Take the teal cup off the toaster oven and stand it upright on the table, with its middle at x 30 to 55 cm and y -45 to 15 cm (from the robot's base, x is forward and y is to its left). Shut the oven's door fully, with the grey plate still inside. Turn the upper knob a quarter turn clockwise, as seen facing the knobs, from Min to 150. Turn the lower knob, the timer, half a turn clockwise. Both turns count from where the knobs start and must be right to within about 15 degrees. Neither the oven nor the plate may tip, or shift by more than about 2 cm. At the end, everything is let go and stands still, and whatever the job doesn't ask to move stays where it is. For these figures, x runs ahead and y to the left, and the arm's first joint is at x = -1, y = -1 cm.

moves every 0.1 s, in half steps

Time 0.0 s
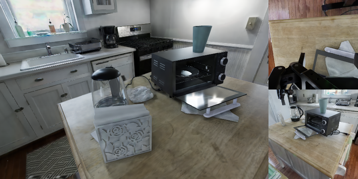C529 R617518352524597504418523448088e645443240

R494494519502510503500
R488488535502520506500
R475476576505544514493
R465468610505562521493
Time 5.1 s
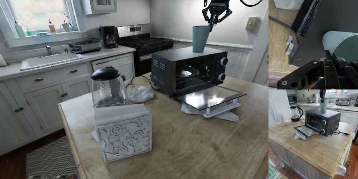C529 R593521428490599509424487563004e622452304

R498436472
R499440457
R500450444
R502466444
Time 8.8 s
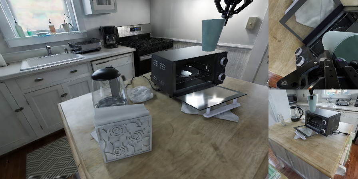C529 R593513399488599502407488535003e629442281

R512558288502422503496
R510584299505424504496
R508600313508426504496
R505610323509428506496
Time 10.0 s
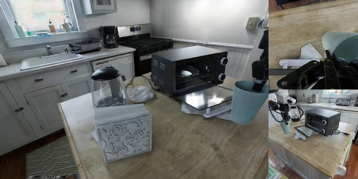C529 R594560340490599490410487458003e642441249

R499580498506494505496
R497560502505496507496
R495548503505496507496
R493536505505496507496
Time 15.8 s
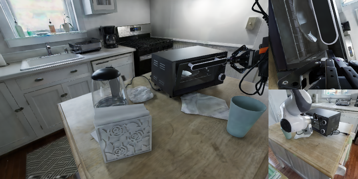C529 R605554411439526575512409540000e630445290

R483512563502516499500
R489522554498508497500
R491528543497504495500
R492530537495502493500
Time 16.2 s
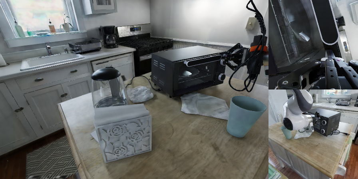C529 R603553417443523579515409537000e628446293

R492532530494500495500
R491532526494500495500
R492530520494500495500
R493530517493500497500
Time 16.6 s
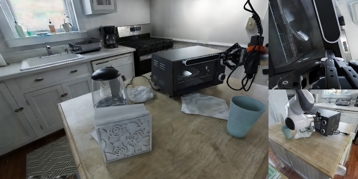C529 R603553419443523579515408537000e627447294

R495530513493500497500
R494530512493500497500
R494528512493500497500
R494528512493500497500
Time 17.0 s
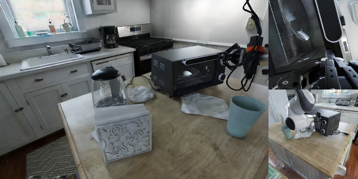C529 R603554419443524579514408537000e627447295

R494526509493500497500
R497520507
R499510508
R499504508
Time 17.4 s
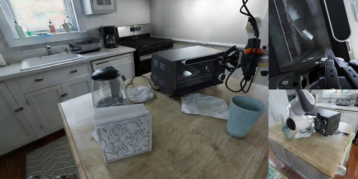C529 R602556419444526579513409539000e626448296

R499502508
R499502508
R508498494498504501514
R517492483501506502500
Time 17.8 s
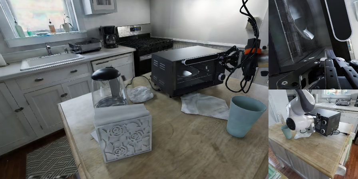C529 R603557419444526579513409540007e626448296

R542484458505514504511
R564472435509522506500
R586484445513532505540
R598496458517540507540
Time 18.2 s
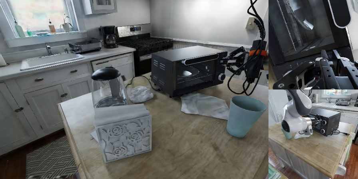C529 R611558416454524585520409537021e628447294

R577500488519534506540
R550506509518524505538
R521506527513512501527
R505508538510506500517
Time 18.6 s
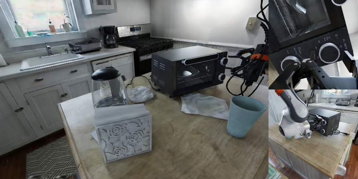C529 R618559417465519592527408529059e627448296

R496504539509502499507
R492502537508500497500
R496500525506500498495
R499496513506500498500
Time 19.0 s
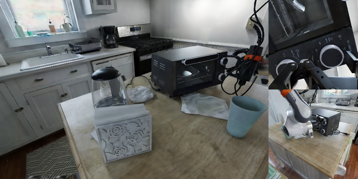C529 R616561423465518592527408528059e625450300

R502494503504500499491
R503492498504500499494
R503492498504500499460
R503492498504500499460
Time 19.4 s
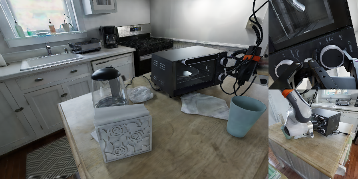C529 R616560424466517592527408527045e625450301

R503492498504500499460
R500498493503498498460
R500498493503498498460
R500498493502498499460
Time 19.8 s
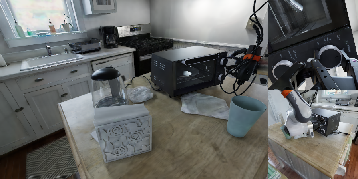C529 R616560424466517592527408527041e625450301

R500498493
R500498493
R500498493
R500498493
R500498493
R500498493
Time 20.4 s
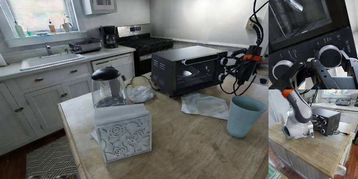C529 R616560424466516592527407526041e625450301

R500498493
R501498494494502519490
R500496497486506539490
R500496497471512574490
R500496497461516601490
R500496497455520620490
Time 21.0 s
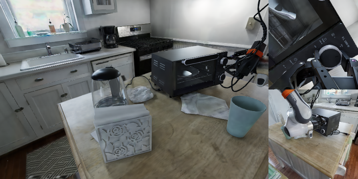C529 R616560424465516592556424534041e625451301

R500496497452520627490
R500496497450522631490
R500496497448522632490
R502496496449522629490
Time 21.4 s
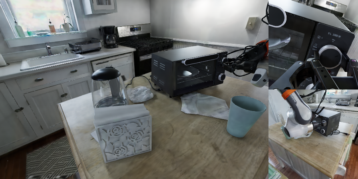C529 R616560424465515592590479538041e627451302

R502496496451520625490
R502496496458516600490
R502496496466514577490
R502496496478510549522
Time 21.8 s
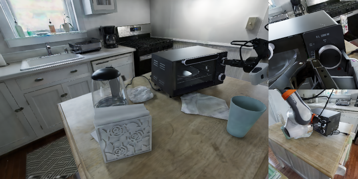C529 R616560424464515592591527531041e628450302

R502496496485506530522
R502496496489504520522
R503496498492504516516
R509490481492504513506
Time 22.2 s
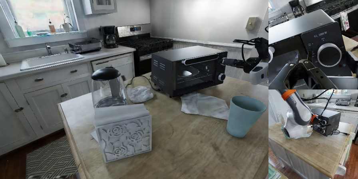C529 R616561423464515592590533529064e629450301

R515486465494504512500
R522490445500498490500
R527496430508494470500
R523512442521486436500
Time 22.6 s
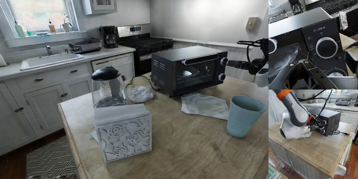C529 R619562417465517592592525530063e630449299

R517526459529482413500
R510538476536478399500
R505546489536476391500
R502556496537476389500
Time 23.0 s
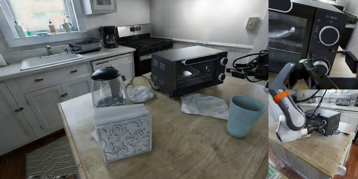C529 R621566412465518592588473539063e631449299

R500562500537474386500
R498562501535474390500e485528548
R498562504533476394500e483528546
R500552510529480409500
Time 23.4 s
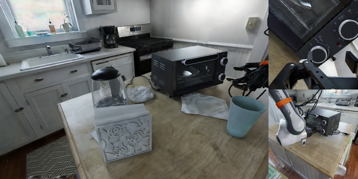C529 R621574409465521591554425538063e629452304

R500544514524484422500
R496538530519488440500
R492536545514492454500
R485532559509494471500
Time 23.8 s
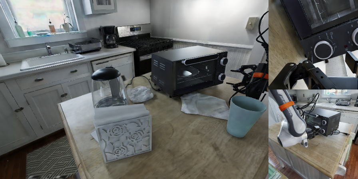C529 R620578411465522591527409532063e627454307

R481530570505498482500
R481528567500500490500
R484528560498500494500
R488526545497500495500e494524529
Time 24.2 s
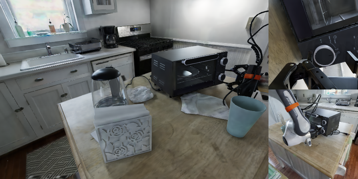C529 R618579417464520591522407529063e625457311

R494524533495502496500e501518522
R500520524495502496494
R507518520495504496494
R508516519495504496490
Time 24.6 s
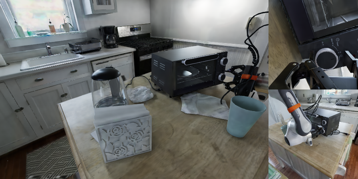C529 R617580419464520591522407529057e625459313

R507516517495504496494
R503514515495502496460
R501512512496502498460
R502508506499500498460
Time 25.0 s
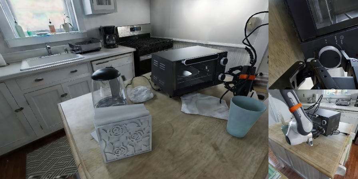C529 R617582420465523591521407531042e625459314

R502502506500500500460e510502503
R502502506500500500460
R502502506500500500460
R502502506
